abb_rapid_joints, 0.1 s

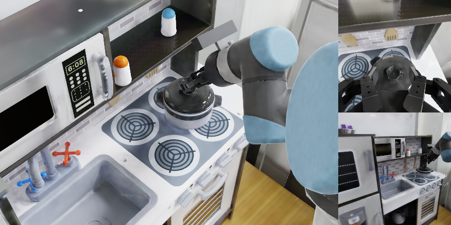R joints -228 -69 117 -174 -67 -28, 592 -316 130, 65 -15 -74, -22 -98 0, 55. Camera 197 260 782, 43 -52 -74, -77 -63 0
MoveAbsJ [-228.0,-69.4,116.8,-173.8,-67.5,-27.7], vmax, fine, tool0;
g_MoveTo 54.6;

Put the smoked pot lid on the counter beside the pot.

MoveAbsJ [-227.6,-67.7,116.4,-175.3,-67.7,-27.3], vmax, fine, tool0;
g_MoveTo 54.8;
